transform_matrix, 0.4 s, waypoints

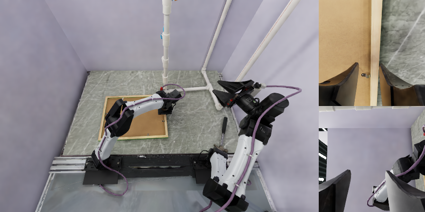R 230 -256 422, 86 50 -1, -1 0 -100, 52. L 309 -48 54, 42 1 -91, 6 -100 1, 32. Camera -123 6 855, 52 -3 -86, -2 -100 2
right matrix: 0.502 -0.013 0.865 0.230 -0.865 0.000 0.502 -0.256 -0.006 -1.000 -0.011 0.422; gripper: 0.052
left matrix: 0.904 0.058 0.423 0.309 0.057 -0.998 0.014 -0.048 0.423 0.012 -0.906 0.054; gripper: 0.032

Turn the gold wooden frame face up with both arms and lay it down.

right matrix: 0.501 -0.008 0.865 0.230 -0.866 -0.003 0.501 -0.256 -0.001 -1.000 -0.008 0.422
left matrix: 0.889 0.047 0.456 0.325 0.060 -0.998 -0.014 -0.058 0.455 0.040 -0.890 0.055; gripper: 0.031
